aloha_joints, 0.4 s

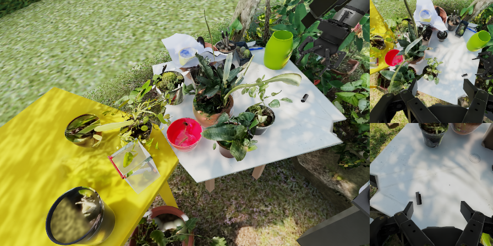R joints -43 -112 -112 -21 110 -48, 463 134 109, 1 52 -86, 99 13 9, 88. L joints -44 -55 -110 -84 71 41, 378 375 426, 47 0 -88, 1 -100 0, 88. Camera 153 822 659, 56 -25 -79, -54 -84 -11
[-0.776, -0.953, -1.926, -1.470, 1.233, 0.707, 1.00, -0.745, -1.961, -1.951, -0.374, 1.925, -0.844, 1.00]

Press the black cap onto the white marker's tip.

[-0.776, -0.953, -1.926, -1.470, 1.233, 0.707, 1.00, -0.735, -1.952, -1.915, -0.570, 2.022, -1.002, 1.00]
